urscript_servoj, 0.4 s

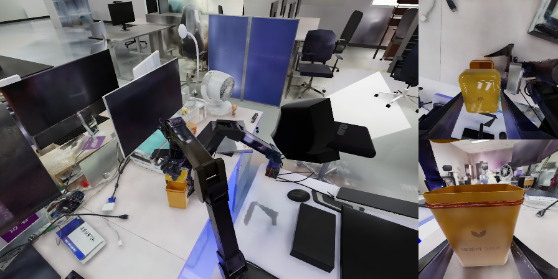R joints 32 144 83 47 -74 -14, 343 106 45, -30 95 -7, 96 30 -2, 83. L joints -32 115 116 -86 -8 -50, 339 109 187, 10 7 -99, 31 -95 -4, 59. Camera -49 594 825, 35 -71 -61, -90 -44 0
servoj([0.5564, 2.5089, 1.4432, 0.8131, -1.2919, -0.2524]) # right
rq_move(13) # right
servoj([-0.5624, 2.0003, 2.0194, -1.5040, -0.1331, -0.8780]) # left
rq_move(83) # left

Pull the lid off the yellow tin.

servoj([0.5532, 2.5024, 1.4520, 0.7882, -1.2763, -0.2589]) # right
rq_move(133) # right
servoj([-0.5624, 2.0105, 2.0277, -1.5183, -0.1440, -0.8822]) # left
rq_move(202) # left
